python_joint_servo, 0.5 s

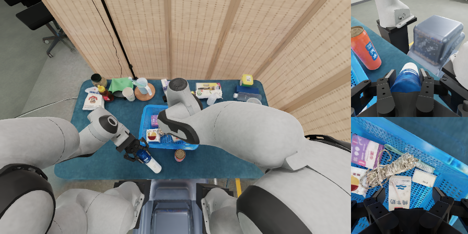R joints 12 8 18 -136 -4 144 -40, 434 7 135, 0 0 -100, 47 -88 0, 85. L joints -7 -5 18 -162 -34 109 122, 202 162 127, -49 -64 -59, -77 64 -6, 42. Camera 134 -1 871, 38 2 -92, 6 -100 1
right.servo_j([0.216, 0.135, 0.317, -2.380, -0.071, 2.510, -0.694])
right.gripper.move(0.085)
left.servo_j([-0.130, -0.094, 0.319, -2.834, -0.588, 1.908, 2.122])
left.gripper.move(0.042)

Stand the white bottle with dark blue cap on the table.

right.servo_j([0.259, 0.254, 0.239, -2.288, -0.106, 2.532, -0.294])
left.servo_j([-0.132, -0.229, 0.256, -2.879, -0.526, 1.947, 2.038])
left.gripper.move(0.004)
